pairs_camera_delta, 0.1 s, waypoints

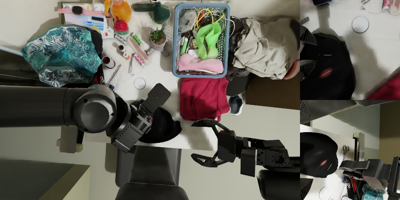R 126 132 524, -87 -1 49, -1 -100 -4, 94. L -43 56 583, -1 -3 100, 75 66 3, 28. Camera 706, 1 4 -100

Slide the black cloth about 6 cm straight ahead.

R: position x=+0 y=-1 z=+0 rotation rx=+0.1 ry=+0.3 rz=+0.2 grip=-1 | L: position x=-7 y=-10 z=-21 rotation rx=+0.5 ry=+0.4 rz=-0.2 grip=+32
